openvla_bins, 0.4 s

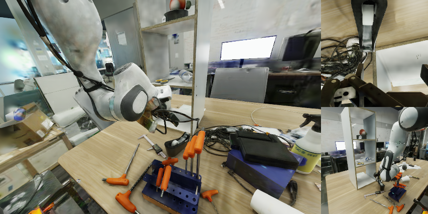R 52 75 573, 48 56 67, -64 -30 71, 83. Camera 479, -8 -90 -42

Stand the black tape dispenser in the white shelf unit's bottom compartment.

135 158 127 123 136 132 255
